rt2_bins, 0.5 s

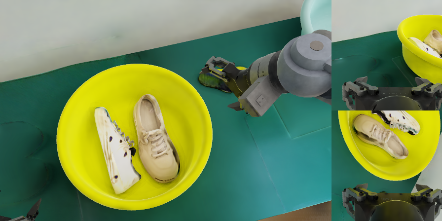R 481 -157 232, 36 35 -87, 62 61 50, 103. L 292 319 127, 77 -24 -59, -27 -96 4, 103. Camera 106 -12 943, 42 -3 -91, -8 -100 0

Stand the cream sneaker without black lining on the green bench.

0 109 201 90 61 130 240 0 128 128 128 128 128 128 0
